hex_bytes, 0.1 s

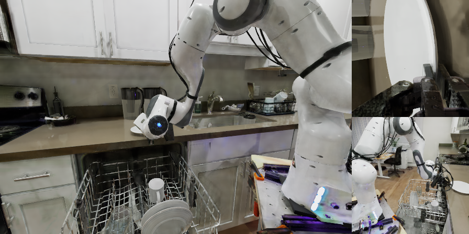R -152 283 815, -26 40 88, 13 91 -38, 6. Camera 299, 0 22 97, 100 0 0

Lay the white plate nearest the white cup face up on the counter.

80D7FD7E5800800800C32
